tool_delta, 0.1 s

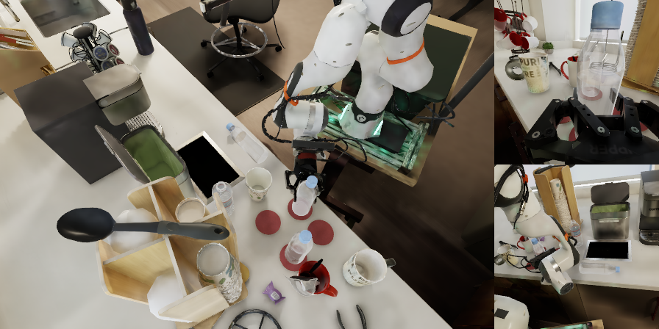R 188 820 363, -9 12 -99, -100 0 9, 60. Camera 923, 0 85 52, 100 0 0

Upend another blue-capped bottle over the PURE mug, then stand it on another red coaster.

R498500500500499500528
